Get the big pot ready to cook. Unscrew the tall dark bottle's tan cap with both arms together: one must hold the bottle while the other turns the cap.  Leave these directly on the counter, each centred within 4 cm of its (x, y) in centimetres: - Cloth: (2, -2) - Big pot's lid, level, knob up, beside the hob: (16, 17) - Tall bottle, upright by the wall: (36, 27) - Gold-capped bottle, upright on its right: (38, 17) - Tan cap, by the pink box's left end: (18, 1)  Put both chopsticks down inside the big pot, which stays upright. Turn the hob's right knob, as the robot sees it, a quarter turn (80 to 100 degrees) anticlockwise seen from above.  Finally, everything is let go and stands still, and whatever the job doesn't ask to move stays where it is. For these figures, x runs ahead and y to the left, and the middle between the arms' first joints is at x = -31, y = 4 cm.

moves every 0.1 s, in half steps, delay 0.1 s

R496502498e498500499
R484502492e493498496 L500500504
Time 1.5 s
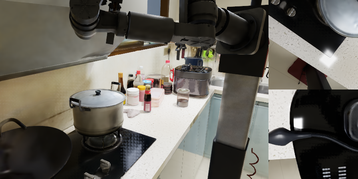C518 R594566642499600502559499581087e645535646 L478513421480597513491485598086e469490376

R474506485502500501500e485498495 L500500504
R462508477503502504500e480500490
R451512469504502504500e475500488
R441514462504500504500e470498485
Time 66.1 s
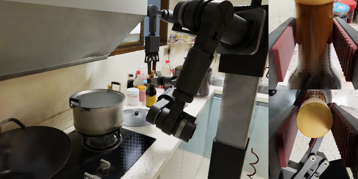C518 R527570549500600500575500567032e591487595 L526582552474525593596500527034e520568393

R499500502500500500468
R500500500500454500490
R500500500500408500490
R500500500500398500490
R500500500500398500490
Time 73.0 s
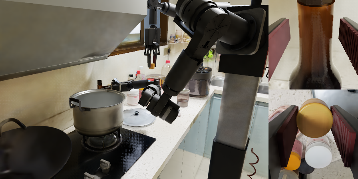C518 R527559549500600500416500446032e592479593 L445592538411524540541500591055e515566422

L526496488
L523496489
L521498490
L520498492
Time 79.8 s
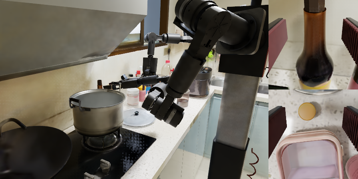C518 R522598572488596474411501545058e608518622 L457586533411524540541500591056e517568419

R489354626496502530500e571494591
R497362626503502530500e569488581
R505382614507502526500e561486566
R513410591510500521500e547486548
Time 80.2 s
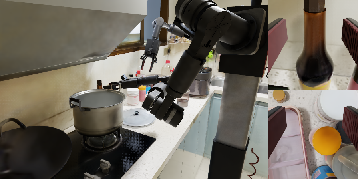C518 R521570597469591474413483546058e620516637 L457586533411524540541500591056e517568419

R510446556507500513500e529490528
R504480524e511494510
R502496505
hold
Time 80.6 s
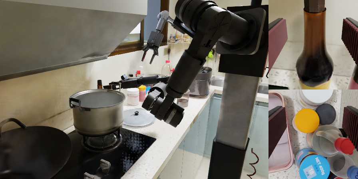C518 R522563604463590477414476545058e625515643 L457586533411524540541500591056e517568419

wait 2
R496512540499512497500e504506502
R500540643498538490500e521520508
R531582757496568482500e540534518
R591618820491588473500e557540524
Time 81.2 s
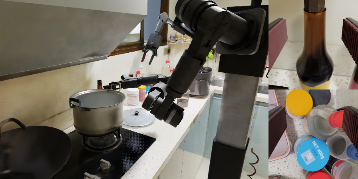C518 R523571631464592485427482566058e628518644 L457586533411524540541500591056e517568419

R574578696494554481500e536524513
R608580670493550479500e536520513
R648598688490560475500e544524515
R634580643493546479500e538520512
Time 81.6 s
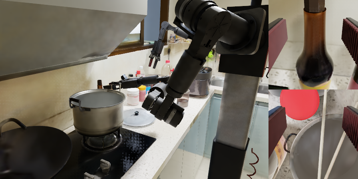C518 R548592677477597494463497593058e636523647 L457586533411524540541500591056e517568419

R560534554497518492500e518510504
R513506511
hold
hold
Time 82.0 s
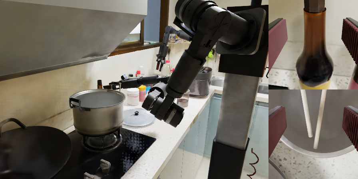C518 R556596683480598494469499595058e640525648 L457586533411524540541500591056e517568419

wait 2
R500512500
R502524501
R504528500
R503530499
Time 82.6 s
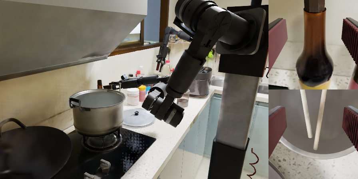C518 R556599684480598494470499595058e641527648 L457586533411524540541500591056e517568419

R503530499
R503522499
R503522499
R502526501500498500500
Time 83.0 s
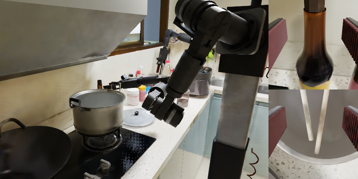C518 R556604683480598494470499595058e641529647 L457586533411524540541500591056e517568419

R502530501
R503530499
R503528499
R503522499
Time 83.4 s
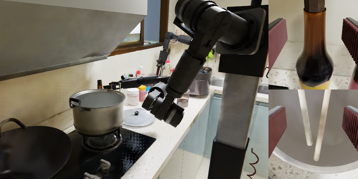C518 R556610684479598494469499595058e642531646 L457586533411524540541500591056e517568419

R503508499500498500487
R502498501500498500487
R501496503500500500477
R499496502500500500488
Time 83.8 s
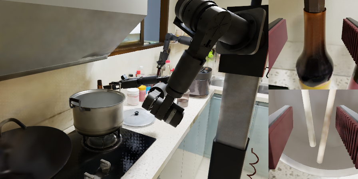C518 R557611683479598493468500595039e642531646 L457586533411524540541500591056e517568419

R500496500500500500479
R502496501500500500487
R502496501500500500481
R502498501500500500491
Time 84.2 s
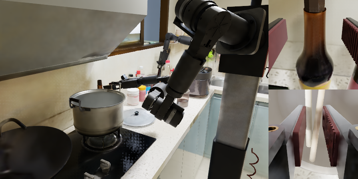C518 R557610683480598493468500595013e642531646 L457586533411524540541500591056e517568419

R500500500501500498487
R500500500501500498491
R497498501500500500491
R502500501500500500492
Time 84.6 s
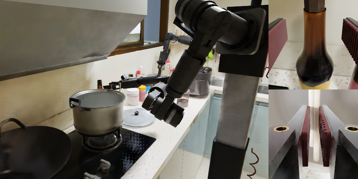C518 R557610684480598493468500595008e642531646 L457586533411524540541500591056e517568419

hold
R506492505500494500492
R513482509500486500492
R516478513500486500492
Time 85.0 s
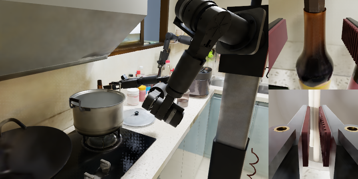C518 R558609684480598492463500593008e642530647 L457586533411524540541500591056e517568419

R518478513500486500492
R515482510500486500492
R506480505500480500492
R498476504500470500492
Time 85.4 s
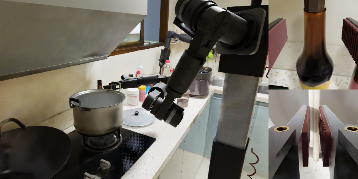C518 R562605687482598490451499587008e642526648 L457586533411524540541500591056e517568419

R495472502500468500492
R495472502500470500492
R495472502500470500492
R495472502500470500492
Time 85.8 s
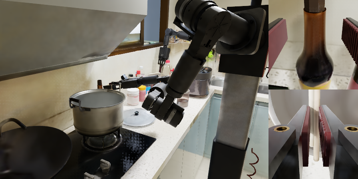C518 R561600687485598486431499572008e636518649 L457586533411524540541500591056e517568419

R495470502500468500492
R495470502498468499492
R494482499498484499492
R494492499e496494498
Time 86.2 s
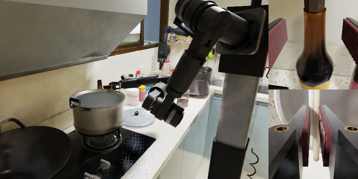C518 R560594687489598483417500556008e629510647 L457586533411524540541500591056e517568419

hold
Re509506504
Re509506504
Re509506504
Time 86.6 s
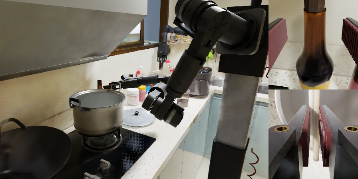C518 R561595687489598483418501557008e627509647 L457586533411524540541500591056e517568419

Re509506504
Re509506504
Re509508504 L500502500499500497500e498500499
Re507510504 L501504503498500495500e496498504
Re509508504 L501506507495502493500e491494509
Re509506504 L501508512492502489500e486492515
Re509508504 L505510516492502485500e484488523
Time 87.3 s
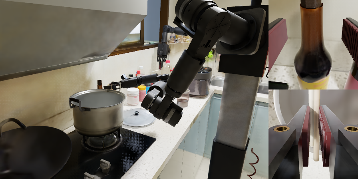C518 R560595687489598483418500557008e627509647 L458587534413530540542501591056e516567421

Re509508504 L513510522489504481500e479486528
Re509506504 L520512528487508478500e478484531
Re509506504 L531512531486512475500e477480533
Re509506504 L543510535486516475500e474478534
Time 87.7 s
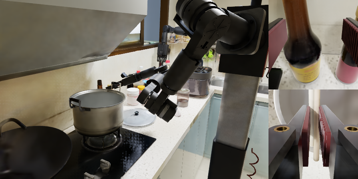C518 R560595687489598483418501557008e627509647 L462591539422547540547504588056e511564427

Re509506504 L557506538484520474500e474474538
Re509506504 L568500538481524475500e474470543
Re509506504 L581494538481528475500e474468543
Re509506504 L594488536483532476500e475466541
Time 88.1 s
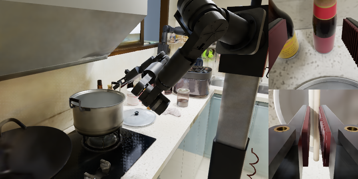C518 R560595687489598483418501557008e627509647 L477592547440566544563505578056e506558435

Re509506504 L601482530482536478500e476464539
Re509506504 L609478523481540479500e476464539
Re509506504 L611470515484542483500e477462538
Re509506504 L614468505483542485500e479464534
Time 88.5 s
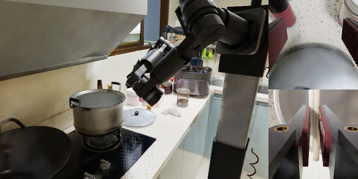C518 R560595687489598483418501557008e627509647 L499588551464580548583504555056e501551443

Re509506504 L609466496484542487500e481464533
Re509506504 L603466491487542489500e482466527
Re509508504 L593466484489540490500e484470523
Re509506504 L581468480490536493500e488472521
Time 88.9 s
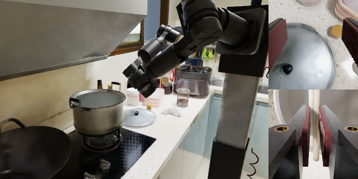C518 R560595687489598483418500557008e627509647 L521582549486587547596501527056e498544449

Re509506504 L571472479491530496500e490474520
Re509506504 L555478480495526497500e493478514
Re509508504 L539482484496520498500e494486508
Re509506504 L523490489496510498500e496490507
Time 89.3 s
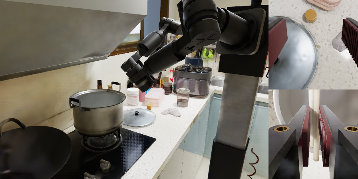C518 R560595687489598483418500557008e627509647 L532577545496590544600500508056e496540452

Re509506504 L511496496e498496504
Re509506504
Re509506504
Re509506504
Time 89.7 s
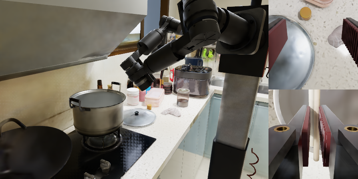C518 R560595687489598483418500557008e626510646 L534577544497590543600500507056e496539452

Re509506504
R485500477500498500492e502514496
R442502415500488500492e481524479
R394504331499472497492e453532452
R366498248500460496492e427532426
R368482182503450499492e419532406
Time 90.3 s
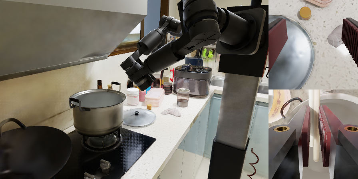C518 R542595656494598481410503544008e620515639 L534577544497590543600500507056e496539452

R426486293502466501492e453522441
R454480283504462502492e453514434
R471468204506454501492e441512408
R484476291502464501492e459506435
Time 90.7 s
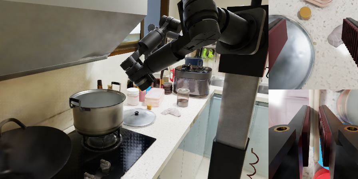C518 R529590601498598483401501517008e609519624 L534577544497590543600500507056e496539452

R508478323504466502492e466502438
R526474309508468502492e468502435
R528478346504472502492e475500447
R512492439502486501492e490500479
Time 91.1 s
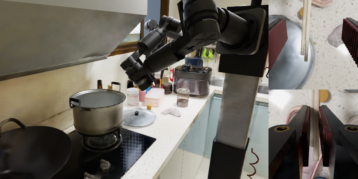C518 R532585566500599485400500495008e601520611 L534577544497590543600500507056e496539452

R504500488
hold
hold
hold
L498510504500500500479
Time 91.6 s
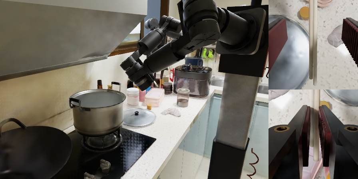C518 R532585565501599485400500494008e600519609 L534577544497590543600500507056e496539452

L498522508500500500479
L497528510500500500486
L498528508
L498528508
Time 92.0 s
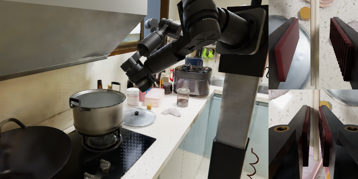C518 R532585565501599485400500494008e600519609 L533581546498590543600500506033e496541451

L498528508
L498528508
L498524508
L498512504500500500466
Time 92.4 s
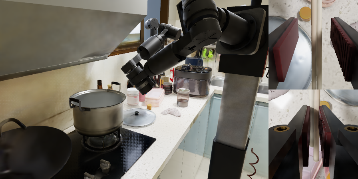C518 R532585565501599485400500494008e600519609 L532586548497590543600500507033e497542450

L500502500500500500466
L500500500500500500478
L500500500500500500492
L500500500500500500492
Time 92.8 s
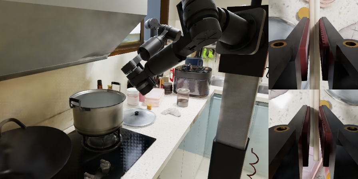C518 R532585565501599486400500494008e600519609 L533587548498590544600500506008e497542449

L500500500500500500492
R500500500500500500518
R500500500500500500518
R500500500500500500516
R498500499500500500505
R500500500
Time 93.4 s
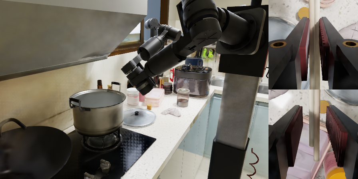C518 R532585565501599486400500494024e600519609 L533587548498590544600500506008e497542449

hold
hold
R499490506500500500513
R497482510499500502513
R499482511500500500510
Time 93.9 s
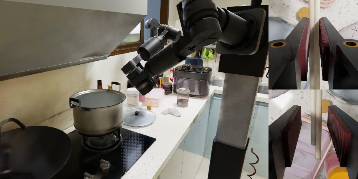C518 R532584566501599486400500494034e600519610 L533587548498590544600500506008e497542449

R499482511
R498482508
R499486506
R500480504 L500492500
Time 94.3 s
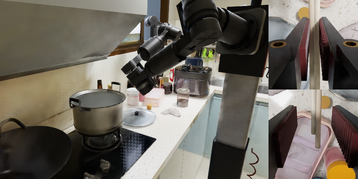C518 R532581568501599486400500494036e600516610 L533587548498590544600500506008e497542449

R499474502 L500486500
R500470500 L500484500
R500470500 L499482502
R500474500 L500484500e507500508
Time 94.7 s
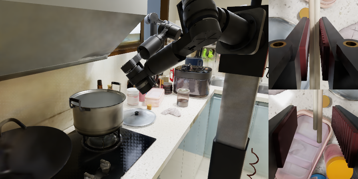C518 R532575568501599486400501493036e599514611 L533584548497590543600500506008e497542450

R498486499 L502490501e507504504
R499496502
R500498500
hold
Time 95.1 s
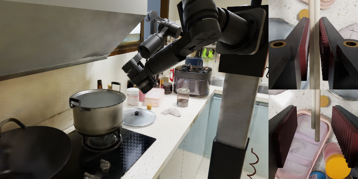C518 R532574568501599486400500494036e599513610 L533583548498590543600500506008e497542450

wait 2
L500504496499500497491e499504493
L497512483498500490491e494514477
L496522467496500480492e490528453
L493530452496500471492e487540427
L487532437499500466491e486546402
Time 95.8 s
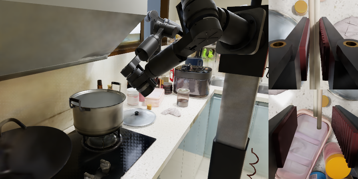C518 R532574568501599486400500494036e599513610 L533587542509591541599487505008e496547441

L478526424502496461491e489548378
L464516415504492460492e495544361
L448504407511490461492e503538345
L433490402515486465492e511524331
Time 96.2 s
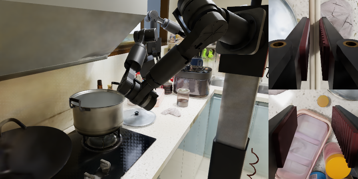C518 R532573568501599486400500494036e599513610 L527589525533582546591460505008e495554414

L417476398519482471492e518508326
L404460392523480480492e528490324
L393446387524478487491e534472325
L390434385524476496491e538454334
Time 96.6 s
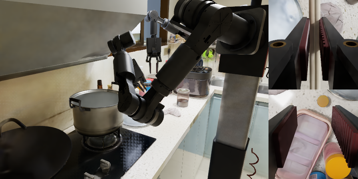C518 R532573568501599486400500494036e599513610 L508580504539566564583445507008e500553380

L393422388522478504491e542440349
L403418394519482512491e539430368
L413410405518484518491e538424387
L430414420515488519491e537424404
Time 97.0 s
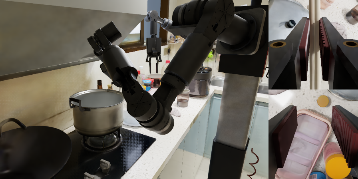C518 R532573568501599486400500494036e599513610 L488562483525557579587451508008e507541353

L444420434511490519491e529428425
L459434448507492517491e523438445
L474450467505496512491e516454463
L485470481504498506491e507472481
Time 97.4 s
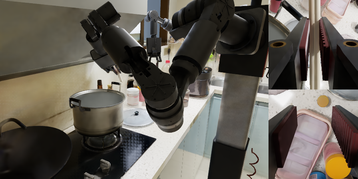C518 R532573568501599486400500494036e599513610 L479548473514553583592461509008e512530340

L495490493e502488492
hold
hold
hold
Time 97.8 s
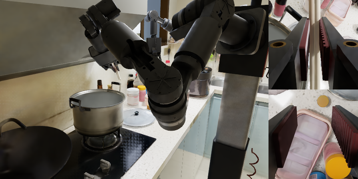C518 R532573568501599486400500494036e599513610 L478546472513553584592462509008e513528338

hold
L498506499497500501491e497500501
L489526495494500504491e498512508
L479552489489500508491e501530516
L469576487486498511491e503544526
L463592484483498512491e503556535
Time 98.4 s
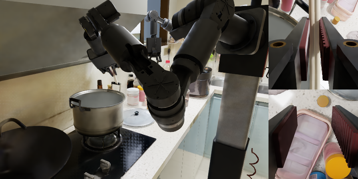C518 R532573568501599486400500494036e599513610 L473555470509559580594469513008e513532341

L462606483479498512491e503564544
L460616482476498513491e500566554
L462616483473500513491e501568561
L467612486471500513491e500566567
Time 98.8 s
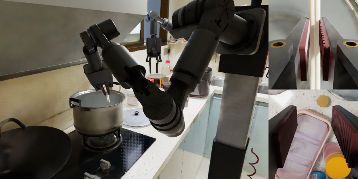C518 R532573568501599486400500494036e599513610 L465579465502573568596481518008e514545351

L469606491471500513491e500562572
L476594495474502512491e502556572
L481578497475502510491e501548570
L487562500478500509491e501540565
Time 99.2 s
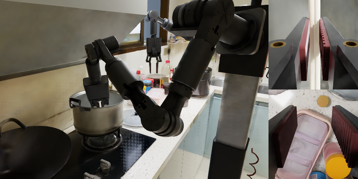C518 R532573568501599486400500494036e599513610 L459600463495586551598493521008e514556364

L487546503482502509491e502532555
L494532504487502504491e501522543
L496518503492500503491e498512526
L498506504e500504509
